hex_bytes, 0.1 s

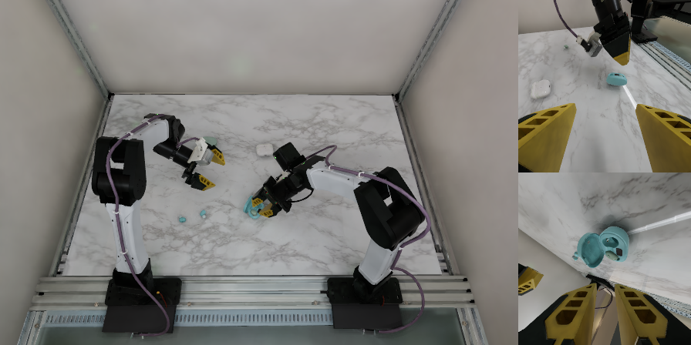R 10 885 392, -67 72 -19, 67 47 -56, 26. L -115 847 486, 85 44 -28, -31 0 -95, 76. Camera 956, 1 86 50, 100 -1 0

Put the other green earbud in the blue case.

800800800800800800BD88008008008008008002F5
